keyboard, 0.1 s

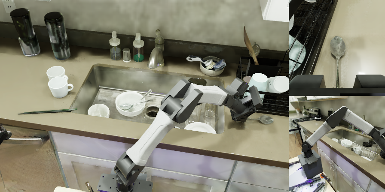R 440 977 902, 73 67 14, 3 17 -98, 12. Camera 993, 0 68 73, 100 0 0

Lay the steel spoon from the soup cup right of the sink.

> w1 z17
